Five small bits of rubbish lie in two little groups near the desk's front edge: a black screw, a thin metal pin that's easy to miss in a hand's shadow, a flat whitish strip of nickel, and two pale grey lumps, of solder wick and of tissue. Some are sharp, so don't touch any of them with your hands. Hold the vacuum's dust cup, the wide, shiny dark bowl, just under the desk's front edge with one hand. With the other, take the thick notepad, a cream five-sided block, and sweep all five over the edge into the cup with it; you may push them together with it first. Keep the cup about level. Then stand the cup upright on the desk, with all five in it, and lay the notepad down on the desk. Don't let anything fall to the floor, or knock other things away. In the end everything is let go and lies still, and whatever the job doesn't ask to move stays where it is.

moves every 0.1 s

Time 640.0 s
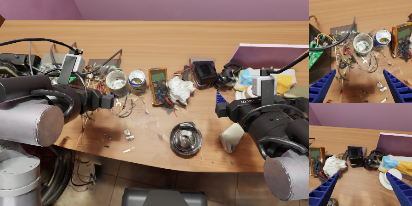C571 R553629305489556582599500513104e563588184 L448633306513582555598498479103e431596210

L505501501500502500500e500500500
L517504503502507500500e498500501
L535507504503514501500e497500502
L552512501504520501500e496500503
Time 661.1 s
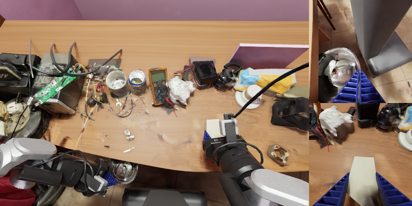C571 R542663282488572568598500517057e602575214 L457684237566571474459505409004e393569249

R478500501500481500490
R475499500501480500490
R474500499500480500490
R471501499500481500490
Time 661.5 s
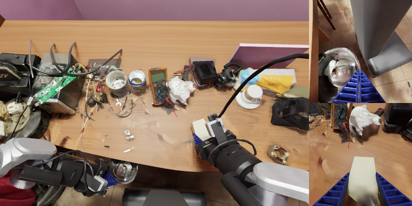C571 R531663281468572562589501545057e604573221 L457684237566571474459505409004e393569249

R468500500501481500490
R465500499500482500490
R463500500500483500490
R472499501501488500490
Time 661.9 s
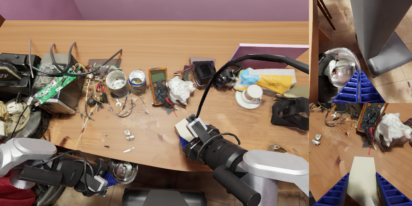C571 R518663281454572553576501565057e601573231 L457684237566571474459505409004e393569249

R473500502501490500490
R468502502500489500490
R463500504500488500490
R465501505500490500490
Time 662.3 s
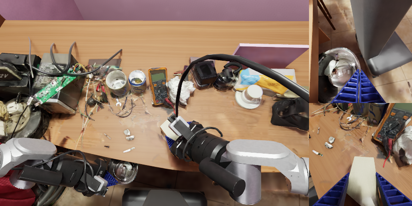C571 R505663282447572545565501576057e596575241 L457684237566571474459505409004e393569249

R464501507501491500490
R464502508501492500490
R479501506500495500490
R479502506500495500490
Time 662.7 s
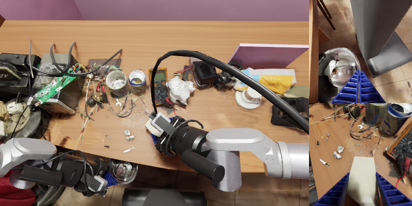C571 R493664284443572540558501582057e587577249 L457684237566571474459505409004e393569249

R474503507500495499490
R470500507501495500490
R479501506501496500490
R484502505500496500490
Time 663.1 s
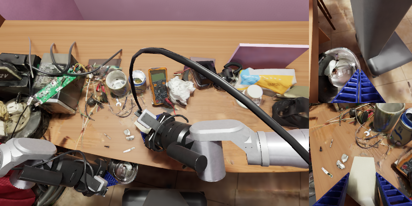C571 R483664287440572536552501585057e580578255 L457684237566571474459505409004e393569249

R485501504500497500490
R487501504501497500490
R490501502
R493501503
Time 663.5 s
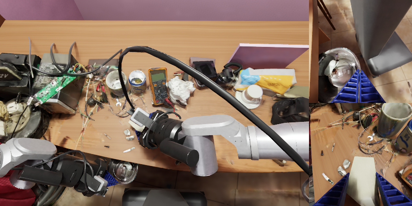C571 R478664288439572535550500587057e576578257 L457684237566571474459505409004e393569249

R493501502500498499490
R493501502
R492500502
R493500501500499500490
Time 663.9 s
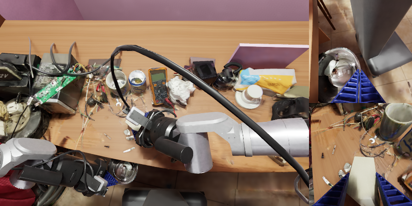C571 R475665288439572533548500588057e573578259 L457684237566571474459505409004e393569249

R496500501
hold
hold
hold
R500507500
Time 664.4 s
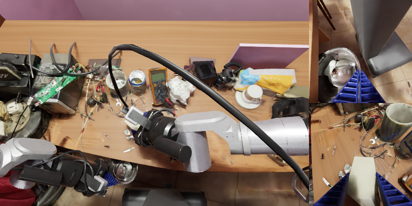C571 R474665289439572533548500588057e572578259 L457684237566571474459505409004e393569249

R500513500
R500514498
R498511496500499500490
R494506493500492500490
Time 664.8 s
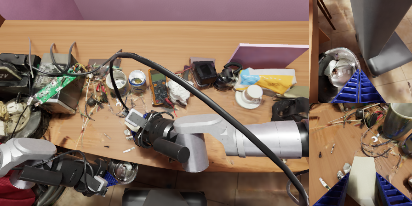C571 R473669288438572531545500589057e570579259 L457684237566571474459505409004e393569249

R491503491500487500490
R491501492500484500490
R492501492500482500490
R494501494501482499490
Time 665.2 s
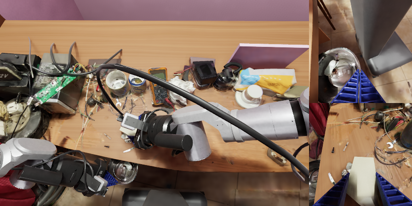C571 R469669284432571516523501597057e565572267 L457684237566571474459505409004e393569249

R494502495501482499490
R494501492500482499490
R495502492501482499490
R496502486501489499490
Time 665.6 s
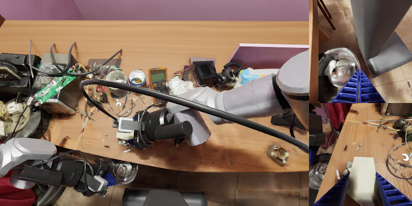C571 R466669280430571499499500600057e556565275 L457684237566571474459505409004e393569249

R498502482501496499490
R497501475
R496501473
R497501477
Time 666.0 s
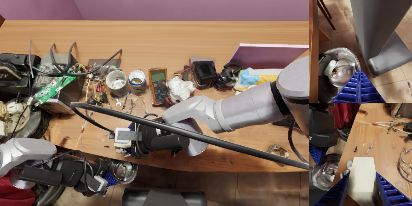C571 R464669272430572498497500600057e557567273 L457684237566571474459505409004e393569249

R498501481
R498501483e509512490
R498501483e509513489
R498501483
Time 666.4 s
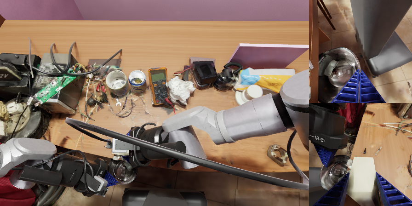C571 R463669266430572498497500600056e559571270 L457684237566571474459505409004e393569249

R498501484
R498501485
R498501484
R500494496
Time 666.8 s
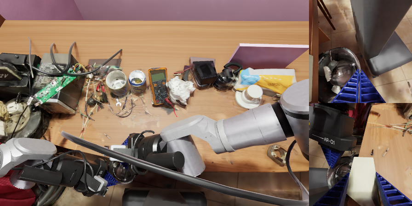C571 R462669261430572498497500600056e560573268 L457684237566571474459505409004e393569249

R501488508e507494504
R496489524500503500490e500493506
R488492531500507501490
R484496534501507500490
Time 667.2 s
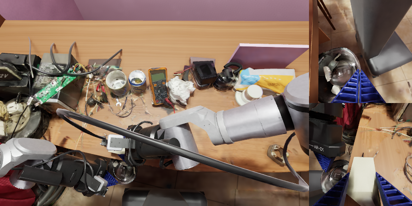C571 R460666269431572501502501600056e559571270 L457684237566571474459505409004e393569249

R484498532500506500490
R486497529500505500490
R491499523501504500490
R493500517501503500490e493501499
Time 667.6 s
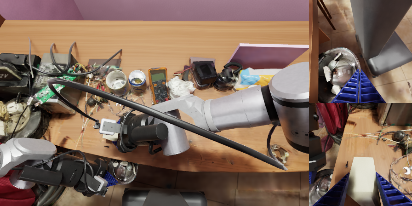C571 R455665280431572506508500600056e553569272 L457684237566571474459505409004e393569249

R493500514500503500490
R493499513500503500490
R495499510500502500490
R496499509
